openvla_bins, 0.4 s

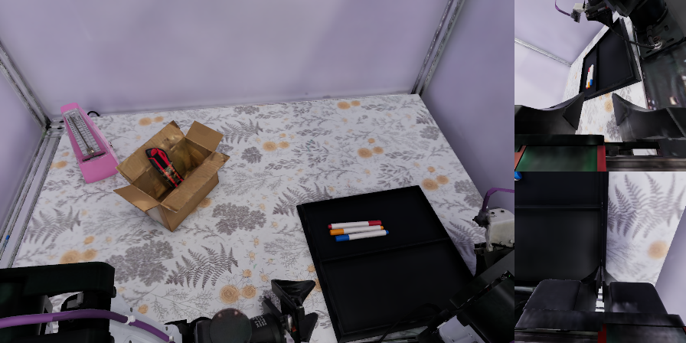R 444 223 706, -8 15 99, 98 -16 10, 5. L 95 231 616, 92 -18 34, 12 98 17, 58. Camera 718, -1 -64 -77

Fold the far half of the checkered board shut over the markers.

127 109 113 73 137 122 0 131 128 129 128 128 128 175
